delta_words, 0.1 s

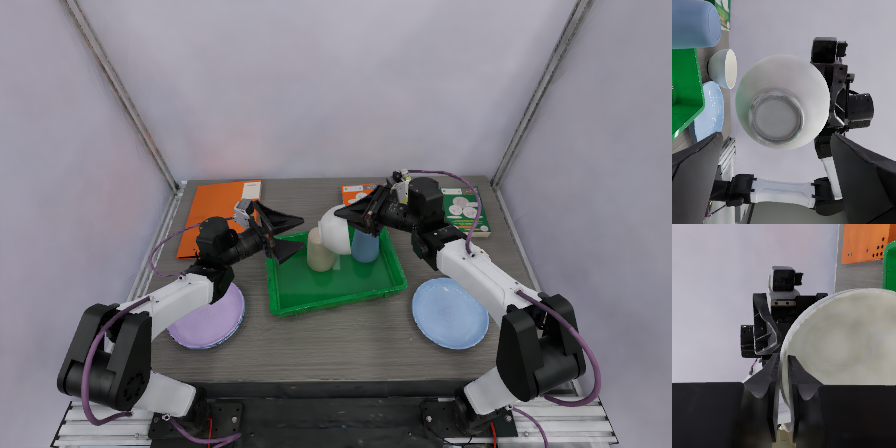R 3 581 492, -86 16 48, 17 98 -1, 6. L -99 635 480, 82 6 57, 4 -100 5, 83. Camera 882, -1 78 62, 100 2 0

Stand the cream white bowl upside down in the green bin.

R left 2 up 19 away 2 tipaway 2 ccw 1 tipleft 4 close 6 L right 7 up 16 away 4 tipaway 3 cw 1 tipright 2 open 1
